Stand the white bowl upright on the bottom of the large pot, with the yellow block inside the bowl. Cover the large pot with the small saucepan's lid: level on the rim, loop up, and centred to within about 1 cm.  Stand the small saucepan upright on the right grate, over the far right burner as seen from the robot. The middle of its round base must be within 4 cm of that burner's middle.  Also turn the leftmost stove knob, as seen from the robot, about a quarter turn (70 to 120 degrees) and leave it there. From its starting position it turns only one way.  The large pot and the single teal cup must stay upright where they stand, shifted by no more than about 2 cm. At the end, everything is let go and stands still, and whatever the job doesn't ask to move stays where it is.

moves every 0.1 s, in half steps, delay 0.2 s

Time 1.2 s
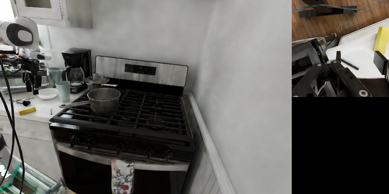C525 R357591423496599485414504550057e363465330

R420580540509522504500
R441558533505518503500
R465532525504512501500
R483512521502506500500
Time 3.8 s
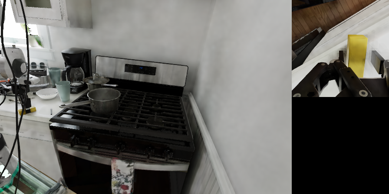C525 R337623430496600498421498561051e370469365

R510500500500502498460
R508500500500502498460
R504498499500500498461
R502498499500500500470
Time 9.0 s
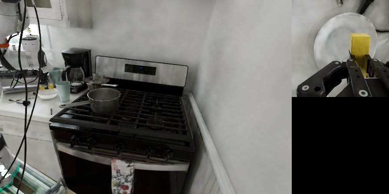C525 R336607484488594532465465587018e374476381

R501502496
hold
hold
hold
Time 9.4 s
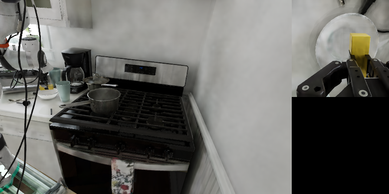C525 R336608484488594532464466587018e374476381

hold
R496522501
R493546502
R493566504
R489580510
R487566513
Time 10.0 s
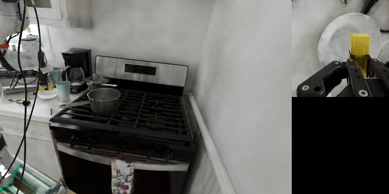C525 R337609483489594532465467587018e374476381

R488548518
R489528520501498502521
R490514524503498503521
R490510524503498503521
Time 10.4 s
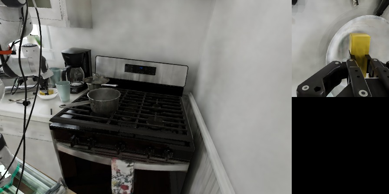C525 R337617481489595530465468588018e373479385

R490512524503498503513
R491514519502498500505
R493514513
R494510507
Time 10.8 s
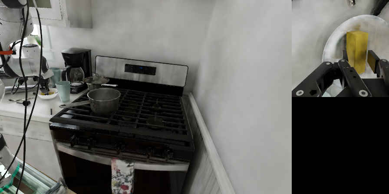C525 R336617483489594531465467588039e373480386

R497504503
hold
R502496499
R502496499
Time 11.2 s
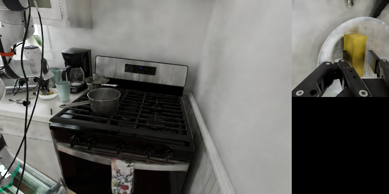C525 R335619484488594531464467587040e372481388

R503496497
R505474489
R509452481
R519440453509500504500
R531436421515500508500
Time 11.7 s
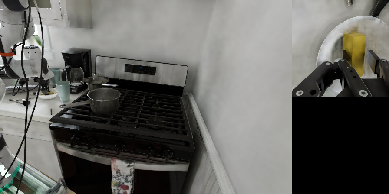C525 R335619485488594532464466587040e372481388

R545452391522500511500
R551466374524500512500
R546478388520502509500
R538482408515502506500
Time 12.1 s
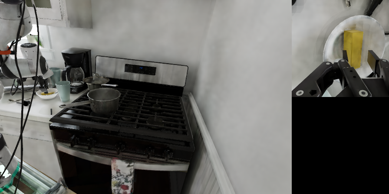C525 R337612479483590540466457583040e374477382

R525484440508502500500
R515484464
R511486478
R510488484
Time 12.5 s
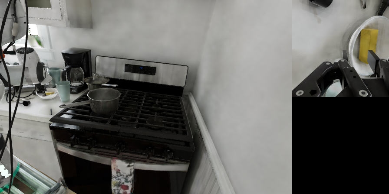C525 R341611468480586547468449580040e374474377

R512490484
R512492484
R510492486
R507492489
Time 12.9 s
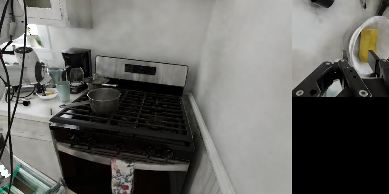C525 R342610467480586547468449580040e373473375

R503494495
hold
hold
R500504502
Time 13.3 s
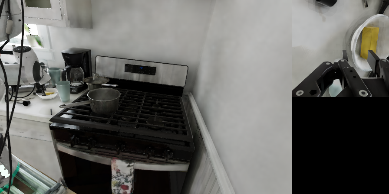C525 R343609466481586548468449580040e373472373

R500504502
R500504502
R500504502
R500504502
R500504502
R500504502
R500504502
R500504502
R500504502
R500504502
R500504502
R500504502
R499502504
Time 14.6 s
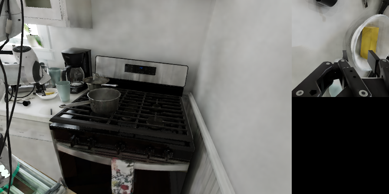C525 R343609466481586548468449580040e373472373

R499500504
R499500504
R499500504
hold
hold
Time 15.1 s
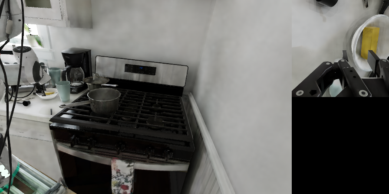C525 R343609466481586547468449580040e373472373

hold
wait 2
R495522511
R492546525
R488558532
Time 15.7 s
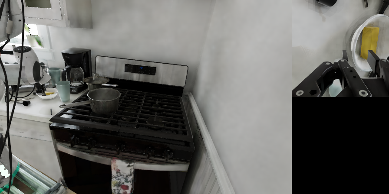C525 R343609466481586547468449580040e373472374

R483560535
R489544530
R492524523505500503500
R498508516505500503500
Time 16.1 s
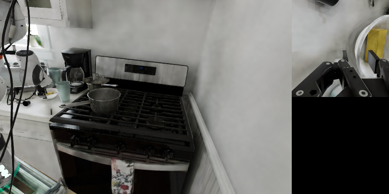C525 R341616469482587545467451581040e371476380

R502498511508500502500
R502494507508500502500
R503494505506500501500
R502496500504500501460
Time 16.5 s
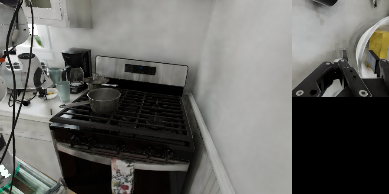C525 R341619471481587546468451581040e371478384

R499498498502498500460
R497500495502498500463
R497500495500498500472
R499500494500500500482
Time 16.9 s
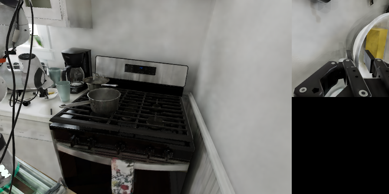C525 R341618472481586548468449580023e371478384

R499500496500500500491
R501500494500500500492
R501500494498500500493
R501500496498500500493
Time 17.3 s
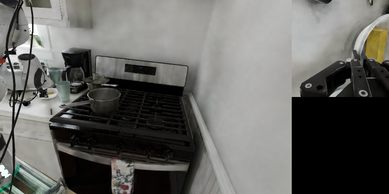C525 R341618472481586548468448579008e370479385

R501500496
R501500496
R501500496
R501500496
R501472496
R501444496
R505416489498496501493
R510392486500494502493
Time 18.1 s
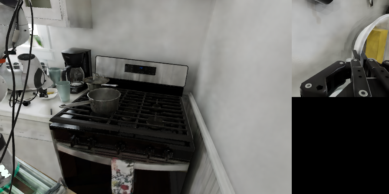C525 R341618471480586548467449579008e371478383

R517404479501490502493
R528424478502490500493
R530440478502490499493
R522454487504492499493
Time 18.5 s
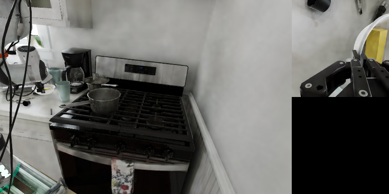C525 R339608469476586545464449578007e379473375

R514464485502490500493
R514446485505484503493
R513432470504474507493
R518414461507462514493e742574381
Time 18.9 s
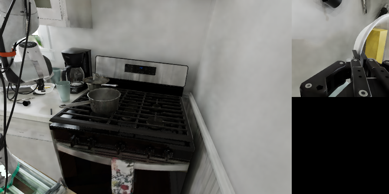C525 R343604463475587542457451576007e390472368

R521396454508452518493e785620349
R524374452510444525493e801662319
R528352451513440532493e786700295
R528340451515440539493
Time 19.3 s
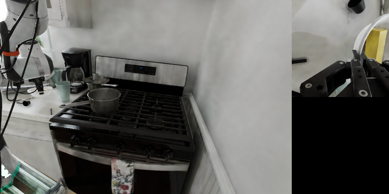C525 R347603452474591533444458571007e408476357

R504358474515458541493
R504368476515466539493
R519388474511470529493
R539400466507470522493
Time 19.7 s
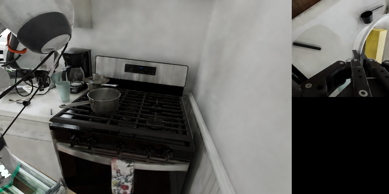C525 R355592443461589524430454555007e437495334

R535416482508480518493
R552422490507486514493
R567428496507490512493
R581428495506492510493
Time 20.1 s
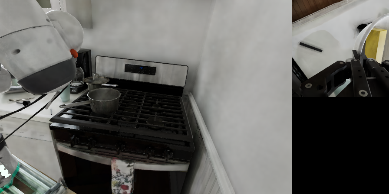C525 R359584437452586518426449544007e444510320

R569434504506496510493
R576438510506502508493
R583442514505504505493
R595444515505508505493
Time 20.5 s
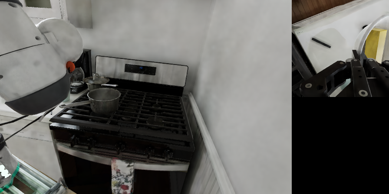C525 R368580433452586516424450541007e444515312

R579448515505506505493
R583448516505508505493
R587450515505510503493
R599450516505512503493
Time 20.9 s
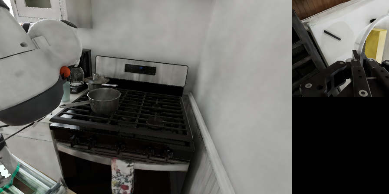C525 R379578433454587516424452544007e443517307

R580452517505510503493
R585452516505510503493e483490475
R589452515505510503493
R602452514504512501493
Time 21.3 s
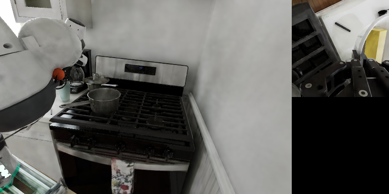C525 R391577433457588518425454547007e441517303

R585454514506510501493
R589454513504510501493
R594456512504510499493
R606456513502510499493
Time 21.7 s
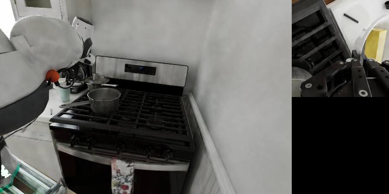C525 R402576433459589520427455551007e440517300

R589458513504508499493
R595462515503510497493e482464500
R600464514503510497493e481458502
R614466513501512494493
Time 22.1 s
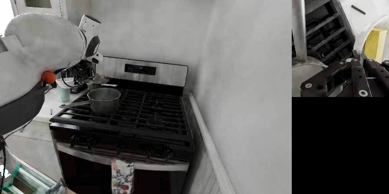C525 R413574433461590521428456554007e439517299

R596468511501510496493
R598466511501510496493
R602466510501510496493
R615466511501512494493
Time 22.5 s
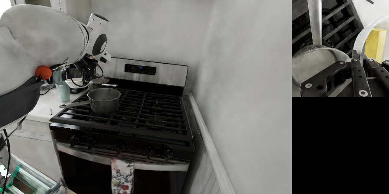C525 R424573433465591522429459558007e438515298

R596466511503510497493
R601466510503510495493
R605466509501510494493
R617466510502512492493
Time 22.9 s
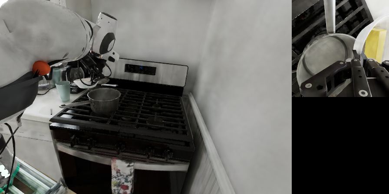C525 R435572433468592523432461561007e437513299

R599468509502508492493e490460522
R591494514498508489493e493456531
R585518514493508486493
R574522518493506486493
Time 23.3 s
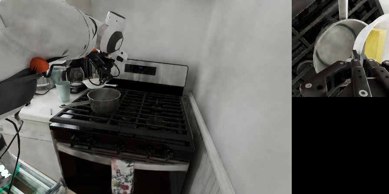C525 R447571432471593524434463565007e437511300

R556536526492504482493
R540546532491504479493
R531530532494504482493
R524536530494506484493
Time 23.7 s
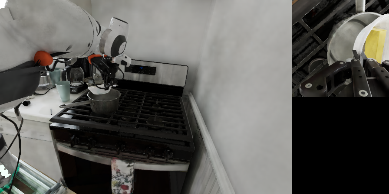C525 R453579431477596518432471568007e437509304

R520536527494506484493
R519534525495506485493e487450544
R517532525497506485493e488454542
R519526523499506487493
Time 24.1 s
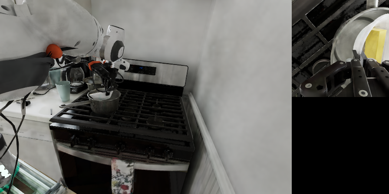C525 R453587433482598512430479568007e439506309

R520518521501506488493
R522506522502506490493
R519502523504506493493
R517500523506506493493
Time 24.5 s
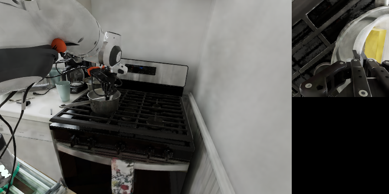C525 R453595433487599507429486569007e439504313

R517502525505506495493
R515502524505506495493
R515502524505506495493
R515502524505504495493
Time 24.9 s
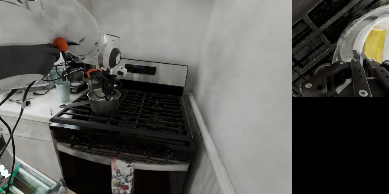C525 R453598433489599506429487570007e439503315

R515500522503504495493
R514500520503504495493
R514498518503506495493
R514498518503506497493
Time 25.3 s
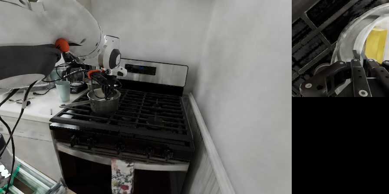C525 R453599434489599507429488569007e439503315

R514498518505506497493
R514498518505506497493
R514498518505506497493
R514498518505506497493
R514498518505506497514
R513498513503504497509
R514496512503504497508
R513492513
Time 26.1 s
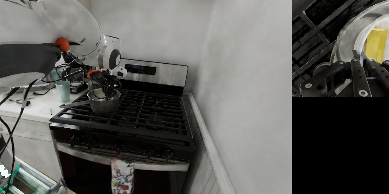C525 R454599435490599507430487570012e439503316

R511488513
R508488508
R505492505
R503494503
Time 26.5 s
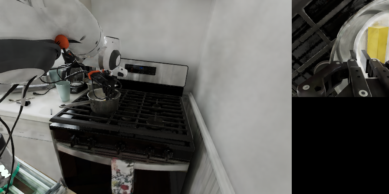C525 R455599436491599509430488571016e439502317

R500494502
R497496503
R496466501
R494434501
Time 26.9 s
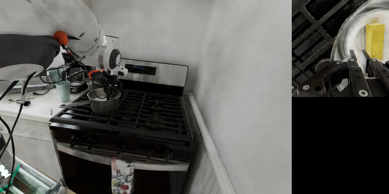C525 R456599436493599509430489571016e438500317

R488408507500498500500
R486396507499494498500
R463408532498488491509
R444424561501482488509e477454546
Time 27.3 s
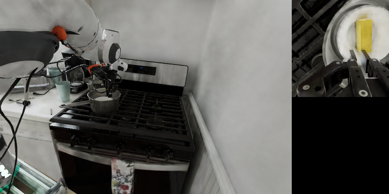C525 R454590440492599512431486571016e437499318

R428440584502478484510e479452569
R422448601503478480500
R425454614503478480507
R432460619505478481505
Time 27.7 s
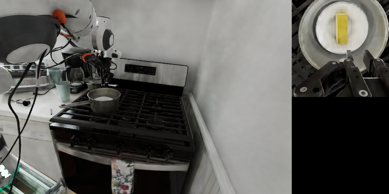C525 R445578450496599514424488564027e435494323

R441468626504478482508
R450480630504476482505
R459494636503476486506
R466504640501474486500e477506637
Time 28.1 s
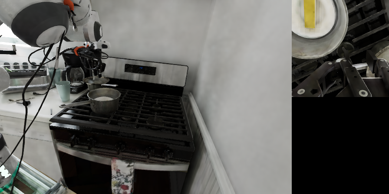C525 R431572467501599517416492554034e433490337

R472512643501470488507e478520641
R475518646498468489500
R478518635498470491506
R483524623496472491500
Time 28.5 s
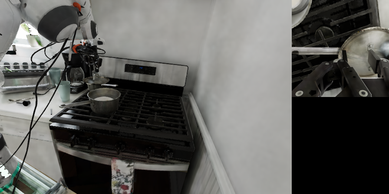C525 R419571490504598520409496542043e429490359

R493530589495478495500
R502540558492484498500
R514546526489490502500
R523548506489494502500e514536528
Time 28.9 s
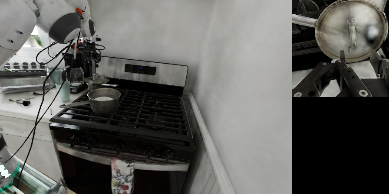C525 R412568509507597524405499530047e424493374

R524548493489496502500
R521548489487496501500
R517546488489496502500
R515546487489496502500
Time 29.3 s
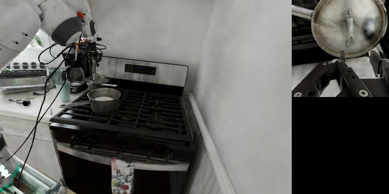C525 R413568513507597525404500528047e423495378

R513542489491496504500
R508530494493498502500
R504516499
hold
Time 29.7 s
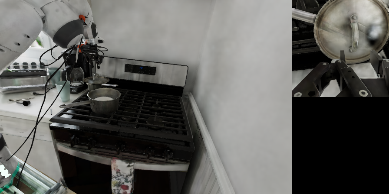C525 R414573511506598521404500527047e424497379

R498496500
R498492500
R500492498
R501494496
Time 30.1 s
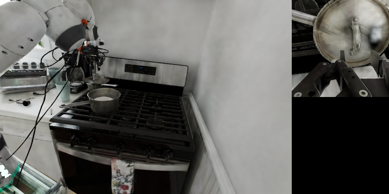C525 R415575512505598520404500527047e425499380

R501494494
R501496494
R501496494
R503496495
R503498495
R503498495
R503500495
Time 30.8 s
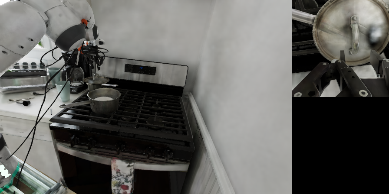C525 R414574512505598520404500526047e425499380

R501500494
R499502496
R497504495
R497504497
